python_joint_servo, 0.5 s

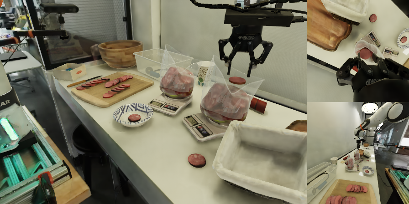R joints -19 37 -22 -84 14 118 -70, 569 -423 208, -3 0 -100, -44 90 1, 52. Camera 1 -667 416, 59 66 -47, 73 -68 -3
arm.servo_j([-0.339, 0.647, -0.386, -1.459, 0.250, 2.054, -1.228])
arm.gripper.move(0.052)

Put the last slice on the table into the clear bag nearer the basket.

arm.servo_j([-0.352, 0.663, -0.365, -1.452, 0.262, 2.089, -1.247])
arm.gripper.move(0.057)
